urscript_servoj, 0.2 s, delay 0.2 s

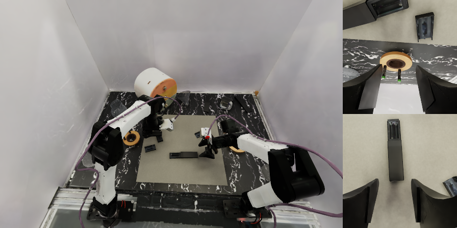R joints 11 89 43 -20 -58 -62, 263 -126 78, 6 87 -49, 100 -6 0, 56. L joints -28 119 103 -74 -3 61, 359 159 106, 3 4 -100, -100 -2 -3, 56. Camera -81 8 817, 62 2 -78, -1 -100 -3
servoj([0.1963, 1.5499, 0.7515, -0.3465, -1.0040, -1.0737]) # right
rq_move(94) # right
servoj([-0.4879, 2.0840, 1.8046, -1.2887, -0.0466, 1.0628]) # left
rq_move(94) # left

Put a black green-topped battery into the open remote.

servoj([0.3764, 1.6269, 0.7526, -0.0781, -0.9288, -0.8514]) # right
servoj([-0.3508, 2.1016, 1.8353, -1.3360, -0.1236, 1.2228]) # left
rq_move(93) # left
